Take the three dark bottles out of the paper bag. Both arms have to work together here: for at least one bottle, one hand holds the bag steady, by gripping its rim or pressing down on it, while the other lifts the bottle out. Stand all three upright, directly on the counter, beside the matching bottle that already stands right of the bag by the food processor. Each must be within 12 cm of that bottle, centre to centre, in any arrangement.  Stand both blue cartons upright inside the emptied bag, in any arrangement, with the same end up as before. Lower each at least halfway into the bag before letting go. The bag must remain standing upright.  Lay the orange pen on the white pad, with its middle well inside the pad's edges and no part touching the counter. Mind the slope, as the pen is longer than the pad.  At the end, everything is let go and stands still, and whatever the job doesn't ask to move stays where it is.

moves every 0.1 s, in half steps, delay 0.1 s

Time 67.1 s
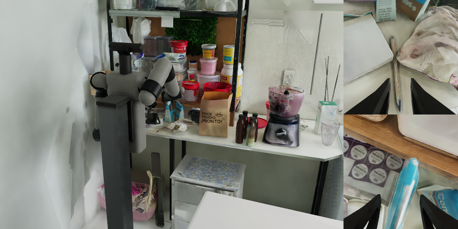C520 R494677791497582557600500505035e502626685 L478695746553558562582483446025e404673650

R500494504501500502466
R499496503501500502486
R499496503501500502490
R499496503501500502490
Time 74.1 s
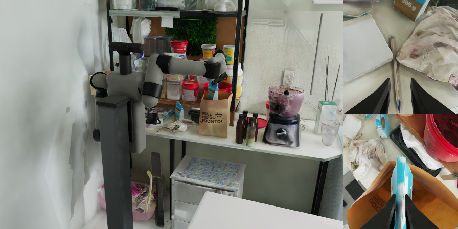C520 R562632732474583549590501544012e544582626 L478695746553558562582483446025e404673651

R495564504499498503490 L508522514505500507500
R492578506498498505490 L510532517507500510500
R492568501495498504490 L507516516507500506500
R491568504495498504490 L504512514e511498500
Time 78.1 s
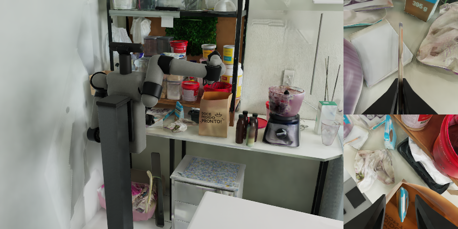C520 R550630740472579555589499546036e545585629 L470696754553551568580496441005e397673651

R454508525 L502496545510498498495
R464516527501502502500 L502492530506498499495
R464526538501506502500 L504490529508498499495
R448534549502506504500 L504492538510498498495
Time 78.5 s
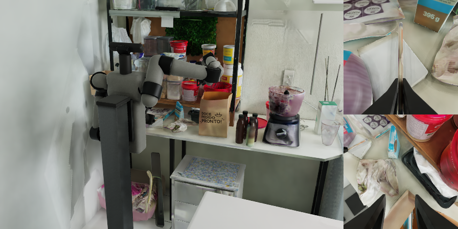C520 R542633747472577558589498545036e545589634 L471697761552546572581499442005e399673655

R461524530 L500496524
R471524528498504501500 L502492510
R473528538497508499500 L503490503
R457534552500508500500 L503490503
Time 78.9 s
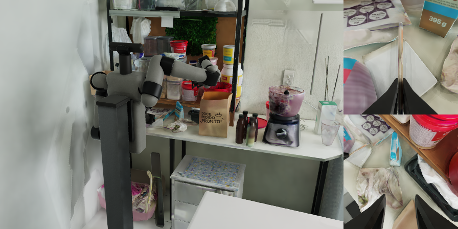C520 R536638753473577558590500543036e544594640 L471698764551545573582500442005e400673657

R464524533 L503490503
R470528531498504501500 L503490503
R473530538497508499500 L501492502
R457536552498506501500 L501494502
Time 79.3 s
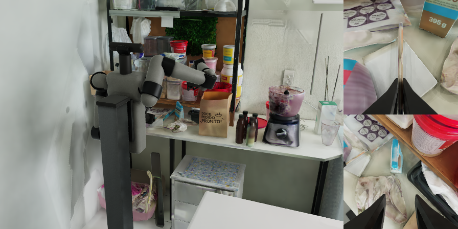C520 R530644761475577559592500539036e541599648 L471697764552545573582500442005e400673657

R466522532
R472526530500504500500
R477534537499508498500
R462546547497506499500
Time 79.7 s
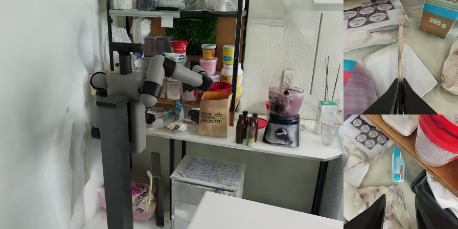C520 R523651770477577560594500535036e537605658 L471697764552545573582500442005e400673657

R470528531
R478528525
R489532525497502499500
R485536526
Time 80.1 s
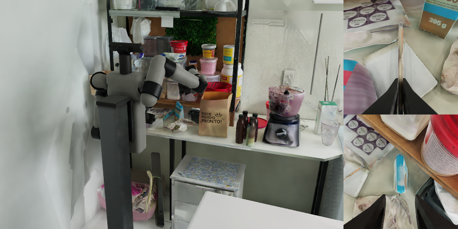C520 R519658775479578559594500533036e532609665 L471697764552545573582500442005e400673657

R476530524498500501500
R482522519
R491510510
R494510507
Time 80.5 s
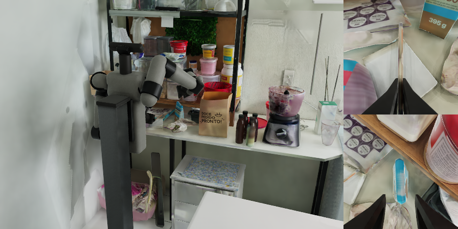C520 R516663779479579558594501533036e528611669 L471697764552545573582500442005e400673657

R497512508
R493514510497500499500
R491514509
R490510507
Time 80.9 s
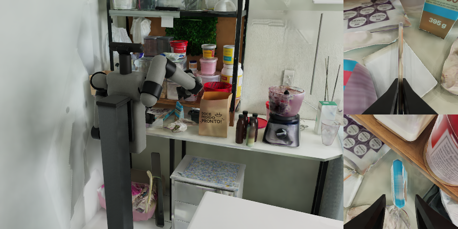C520 R516666780481580557595500532036e527612670 L471697764552545573582500442005e400673657

R491508509
R494506507
R493500503
R494498501
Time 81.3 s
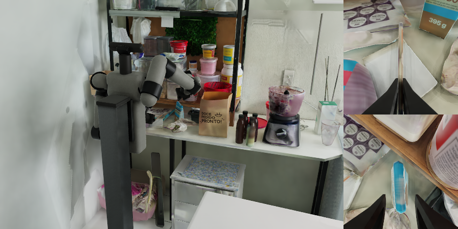C520 R515667782481580557595500532036e525613672 L471697764552545573582500442005e400673657

R496498500
hold
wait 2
R495522509 L501512506
R493544518500498500500 L501524513
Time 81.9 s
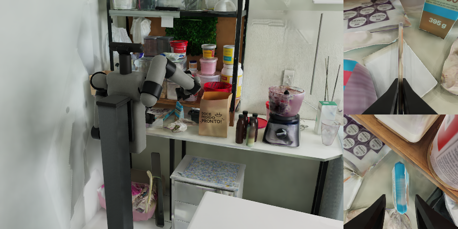C520 R515668783480579558595500533036e524613673 L471697765552544573582500442005e401673658

R488560518 L500532511
R486556517498496501500 L499530503
R489528514 L497522499
R494506507 L495516498
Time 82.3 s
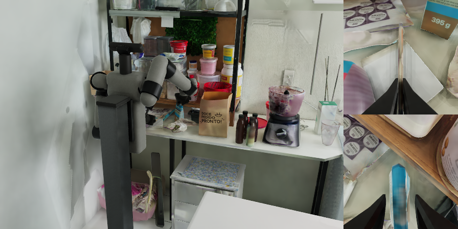C520 R514679785479580556594500534036e520616676 L471700767552542574582500442005e402673659

R497494503501500502465 L496514495497500503515
R501494502500500500465 L496514495497500503515
R501494502500500500479 L496514495496500502513
R503494501500500500485 L498510496
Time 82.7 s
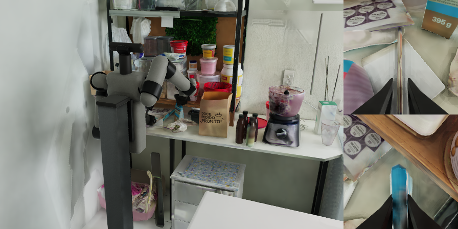C520 R513680785479580556594501535016e519616677 L471701767552543574582501442019e402673659

R503496501500500500485 L498508496
R501496502500500500485 L497506497
R501496502 L497504499
R501472502 L498480495
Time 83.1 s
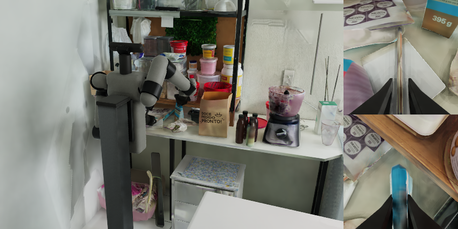C520 R513680785478580556594501535016e519615677 L471701767552543574582500442019e401673659

R502448499 L497458493
R500406500 L495432485500514500500
R503376501 L499408483504526498500
R501380497505502498490 L500424485504524498500
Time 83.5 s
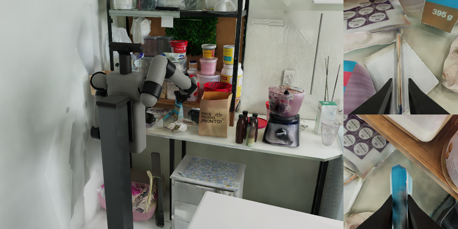C520 R511668783477581553593503536016e522612675 L470693763558545568577499436019e398673658

R503396492507502497490 L499448494504516500500
R503416483 L503462492502512499500
R507442486 L502468495502508499500
R511436484 L504470500e485494515
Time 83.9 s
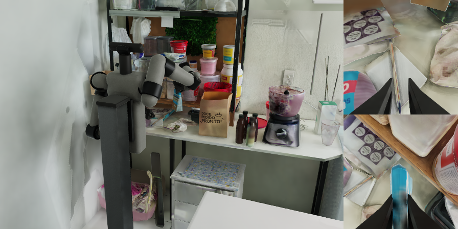C520 R510653781477581555593502536016e526606672 L469687762562545564571500430019e392672660

R508428479 L505480502e488494516
R506414473e521482482 L504482505
R511432484505502496490e512486488 L506480504
R519442479 L505482502
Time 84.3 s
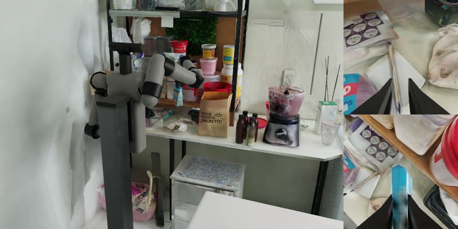C520 R511640776478580556593501536016e530603669 L469687762563545563571500429019e391672662

R528450464 L503482503
R536436458 L503488503
R533442475504504498490 L503490501
R532446473 L500492500e490494511
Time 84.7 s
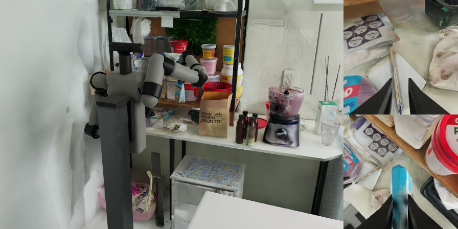C520 R516632769479581555594501535016e534600664 L469685762563544564571501429019e390671662

R534450463 Le487494510
R543440455e528448448
R539448470e520450456
R535448469
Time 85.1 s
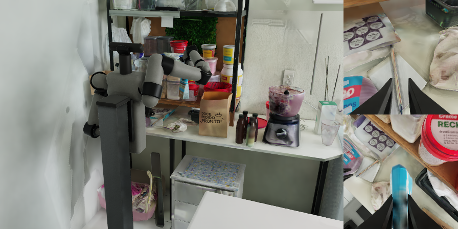C520 R522625762479581555594501534016e537594657 L469685762563544564571501429019e389671663

R530446465
R537440455
R536448469505500498490
R537452466504502498490 Le490494511
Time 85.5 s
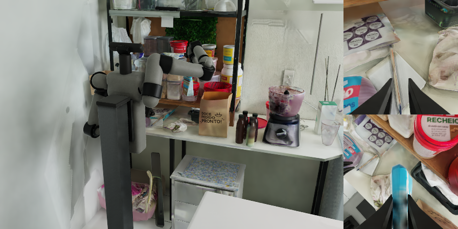C520 R528617755479581555594501534016e540587649 L469685762563544564571501429019e389671664

R538454463e506456454 Le488494512
R547444457504504498490e503450448
R542450471505506498490
R549460472504508498490
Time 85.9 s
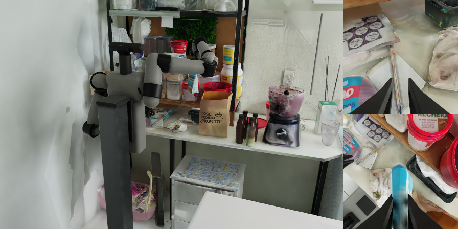C520 R536611747481581556595500532016e541581641 L469685762563544564571501429019e388671664

R549468467503508501490
R562464462504514498490
R551466473504512498490
R549474478504512498490 Le488492512
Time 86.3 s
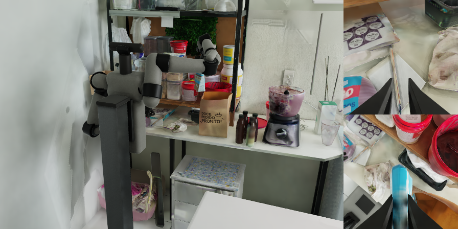C520 R544608742483581556596501527016e542578636 L469685762563544564571501429019e387670665

R559482476502516499490 Le487492515
R578482468502522499490
R561484475502518499490
R556488478502518499490
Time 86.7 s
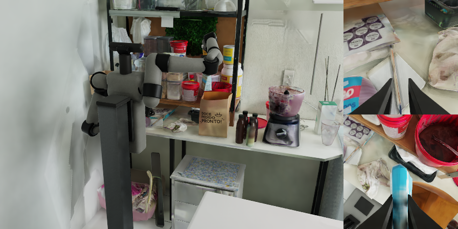C520 R556606736490581558599501516016e542576631 L469685762563544564571501429019e386670666

R556490479504518498490
R562488477504518498490
R556488479503516497490e495484485
R542486486503514497490e495484489 Le488492512
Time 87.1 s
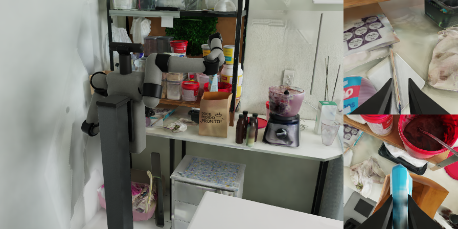C520 R564606733494581558600502507016e542576629 L469685762563544564571501429019e386670666

R533480490503510497490 Le487492515
R527478492504508498490
R523482492504506498490
R521484493504506498490
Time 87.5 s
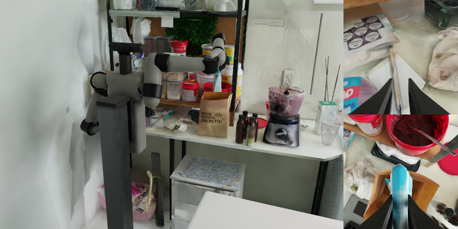C520 R569606731498581559600502501016e542575628 L469685762563544564571501429019e384669668

R521484493504506498490
R523486492504506498490
R521488493501506497490
R517488495501506497490
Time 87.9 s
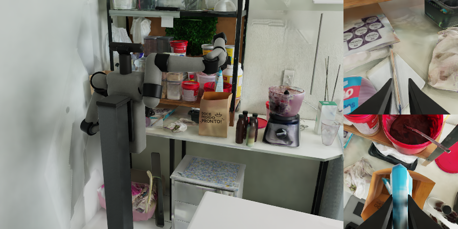C520 R572606730499581559600502498016e542575628 L469685762563544564571501429019e384669668

R510486498 Le491494510
R507484501 Le493494510
R507484501
R505484502
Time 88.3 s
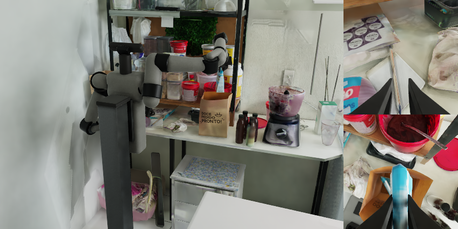C520 R573606729500581558600502497016e542574628 L469685762563544564571501429019e383668669

R505484502
R503486501
R503492501
R502496499
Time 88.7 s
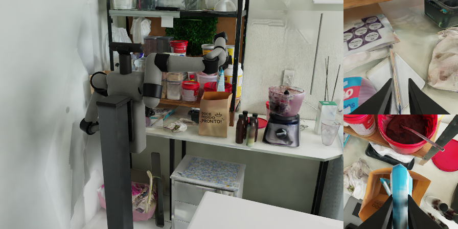C520 R574605729501581559600501496016e542574628 L469685762563544564571501429019e383668669

hold
hold
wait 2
R499520503
R500542504499504498490
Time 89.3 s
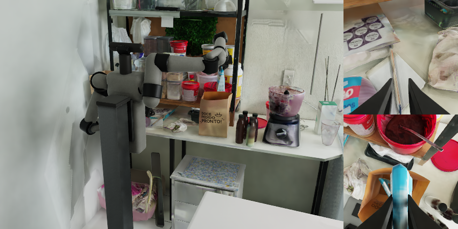C520 R574605730503580560600500496016e542575627 L469685762563544564571501429019e383668669

R497570503497506499490
R498584501495506498490
R497582499496506500490
R500578500497506497490
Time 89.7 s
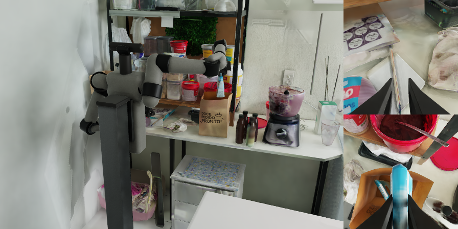C520 R574619731506581558600498492016e543579627 L469685762563544564571501429019e383668669

R499576503497506497490
R499576503495506498490
R496580506495504498490
R494580511495500498490
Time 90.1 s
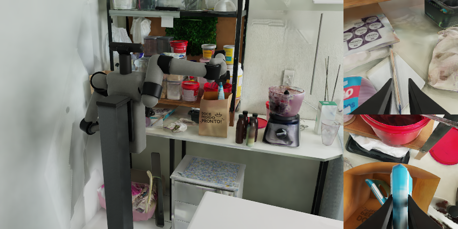C520 R575632731512582556599494487016e544584628 L469685762563544564571501429019e383668669

R490580513496500500490
R493580510495500498490
R496580506
R497558503496498500490
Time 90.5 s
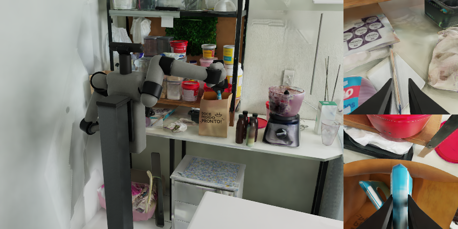C520 R574646734513583555599493487016e545590631 L469685762563544564571501429019e383668669

R495560502
R494564507496498500490
R490582507494498501490
R486592504492498501490
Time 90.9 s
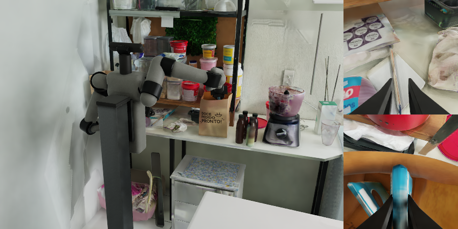C520 R574658735513584553599492488016e545596633 L469685762563544564571501429019e383668669

R491576500494498501490e499546513
R496558500e500538509
R496532500
R492514501
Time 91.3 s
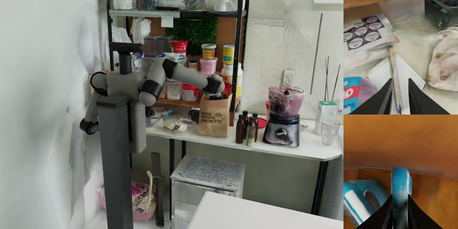C520 R573669735513585551599492488016e545602635 L469685762563544564571501429019e383668669

R496504502498498501514
R498502501498498501512
R496500500498498501510
R494506496
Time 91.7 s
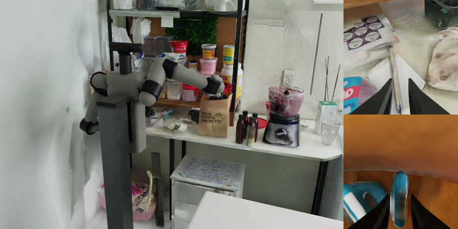C520 R574668736514585552599490488026e545603636 L469685762563544564571501429019e383668669

R493514494
R496510495
R495480498501500502500
R498456496
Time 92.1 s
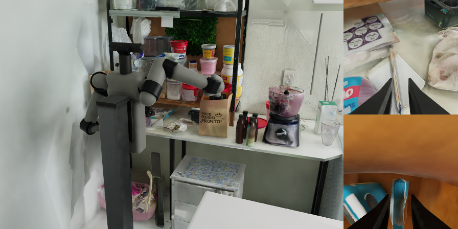C520 R573668736513585552599491489026e545601635 L469685762563544564571501429019e383668669

R503434492504500500500
R512414493506502499500
R514394487506504499500
R511382486504504500500
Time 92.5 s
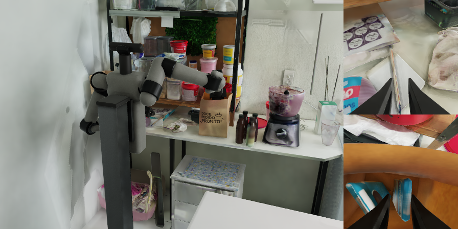C520 R573654735512583554599493489026e546595632 L469685762563544564571501429019e383668669

R511372484507502501500
R507372482508500503500
R503400481504498505500
R502426486503496503500
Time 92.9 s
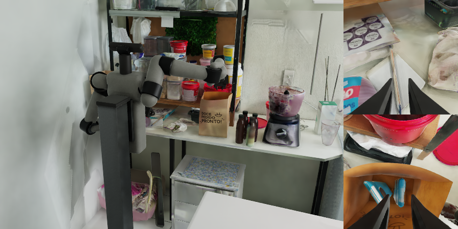C520 R574631732511581558599495488026e545586628 L469685762563544564571501429019e383668669

R500462491
R503490492
R500502496
R498502496
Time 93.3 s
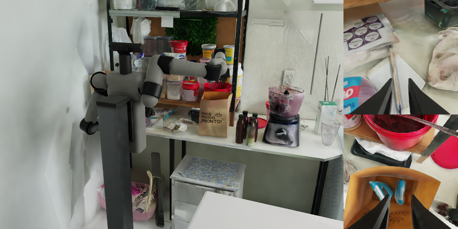C520 R574625732509580559599496490026e544583627 L469685762563544564571501429019e383668669

R498500496
hold
hold
hold
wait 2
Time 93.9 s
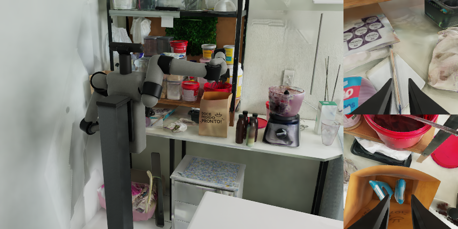C520 R574626732509580559599496490026e544583627 L469685762563544564571501429019e383668669

hold
hold
hold
hold
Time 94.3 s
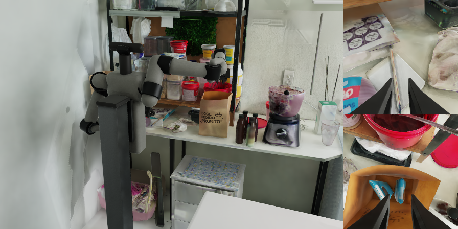C520 R574626732509580559599496490026e544583627 L469685762563544564571501429019e383668669

hold
hold
hold
hold
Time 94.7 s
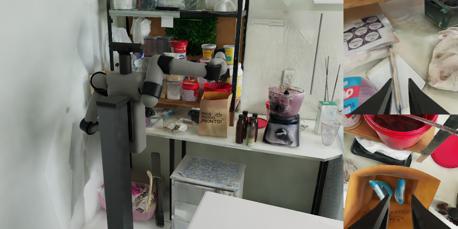C520 R574626732509580559599496490026e544583627 L469685762563544564571501429019e383668669

done
